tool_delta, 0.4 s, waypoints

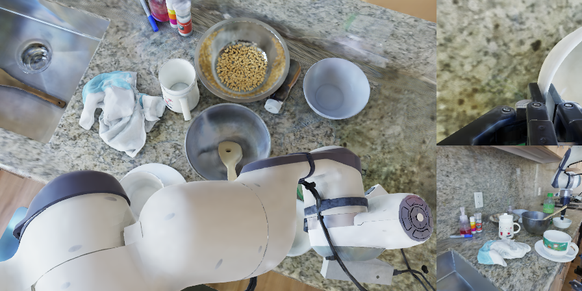R 226 918 67, -19 98 2, -98 -19 11, 7. Camera 1145, 0 96 28, 100 0 0

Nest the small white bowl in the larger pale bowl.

R502500475502500500493
